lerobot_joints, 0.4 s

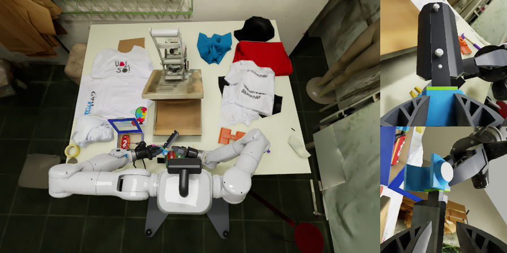R joints -24 -56 -51 -109 -45 40 -45, 235 90 192, 27 96 6, -35 4 94, 25. L joints 93 11 -32 -121 -84 -15 -35, 219 172 179, 30 -85 -43, -63 -52 58, 30. Camera -15 -31 1343, 32 2 -95, 2 -100 -1
{"right_j1.pos": -23.7, "right_j2.pos": -55.8, "right_j3.pos": -51.2, "right_j4.pos": -108.6, "right_j5.pos": -45.1, "right_j6.pos": 40.5, "right_j7.pos": -44.9, "right_grip.pos": 28, "left_j1.pos": 92.8, "left_j2.pos": 10.8, "left_j3.pos": -31.7, "left_j4.pos": -121.1, "left_j5.pos": -84.2, "left_j6.pos": -15.2, "left_j7.pos": -35.0, "left_grip.pos": 33}

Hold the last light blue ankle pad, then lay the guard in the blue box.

{"right_j1.pos": -23.6, "right_j2.pos": -54.3, "right_j3.pos": -52.1, "right_j4.pos": -109.1, "right_j5.pos": -45.7, "right_j6.pos": 40.3, "right_j7.pos": -45.8, "right_grip.pos": 80, "left_j1.pos": 92.8, "left_j2.pos": 10.8, "left_j3.pos": -31.7, "left_j4.pos": -121.1, "left_j5.pos": -84.2, "left_j6.pos": -15.2, "left_j7.pos": -35.0, "left_grip.pos": 0}
